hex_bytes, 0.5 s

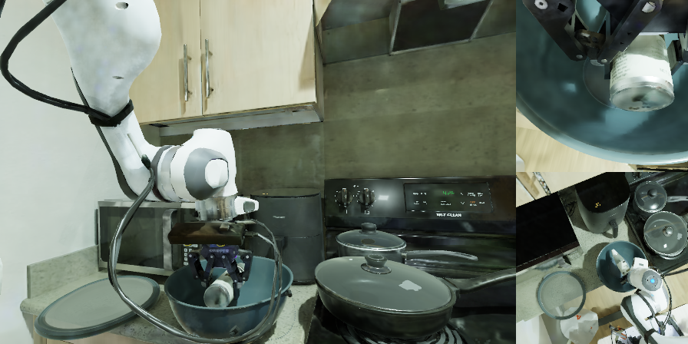R -81 249 538, 3 99 10, 99 -1 -17, 54. Camera 359, 0 -2 100, 100 3 0

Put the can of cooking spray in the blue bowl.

7D77F992B80C8007F6D5D
